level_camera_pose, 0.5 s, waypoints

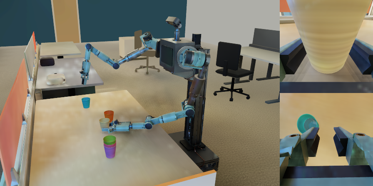R -507 680 2127, -15 96 -23, -59 10 80, 25. L -264 859 1619, -99 10 11, 11 0 99, 63. Base. Head 0 51. Camera 884, 0 34 94, 100 0 0
R373670782485596477441510580025 L434715655401510511511500599063 B500500500 E500500

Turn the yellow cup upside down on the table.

R373670782485596477441510580026 L434709655401510511510490599059
